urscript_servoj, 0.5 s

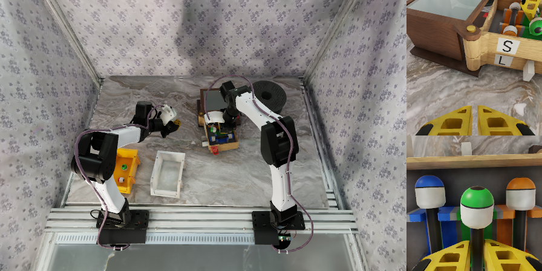R joints 23 123 103 -65 -16 -74, 381 -91 87, -3 27 -96, 99 14 0, 9. L joints -14 104 52 11 42 32, 400 105 100, 41 -77 -49, -89 -45 -3, 2. Camera -138 -15 952, 49 1 -87, 1 -100 0
servoj([0.4080, 2.1502, 1.7940, -1.1311, -0.2711, -1.3000]) # right
rq_move(229) # right
servoj([-0.2409, 1.8177, 0.9133, 0.1965, 0.7364, 0.5561]) # left
rq_move(250) # left

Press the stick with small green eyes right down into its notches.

servoj([0.4890, 2.2050, 1.9702, -1.3275, -0.0411, -1.2188]) # right
rq_move(255) # right
rq_move(251) # left
